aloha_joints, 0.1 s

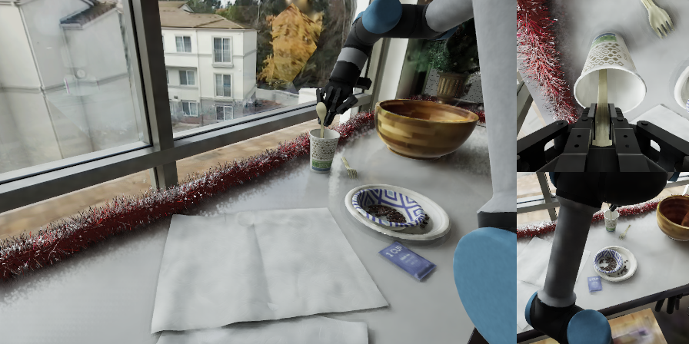R joints -225 -53 71 -85 -68 41, 608 -282 156, 0 52 -86, -100 0 0, 12. Camera 157 420 390, 64 -63 -45, -69 -72 3
[-3.919, -0.928, 1.237, -1.483, -1.193, 0.721, 0.14]

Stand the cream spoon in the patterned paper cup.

[-3.920, -0.913, 1.272, -1.532, -1.194, 0.720, 0.30]
